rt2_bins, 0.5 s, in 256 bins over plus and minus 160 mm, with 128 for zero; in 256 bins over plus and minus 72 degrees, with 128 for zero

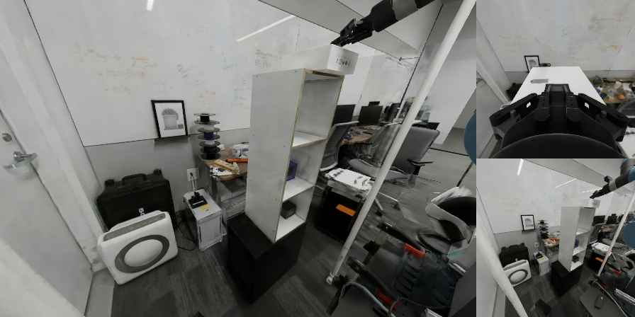R 567 -169 394, 93 1 -37, 0 -100 -1, 24. Camera 168 511 216, 78 -48 -40, -52 -85 2

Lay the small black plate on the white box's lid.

0 128 128 128 128 128 128 132
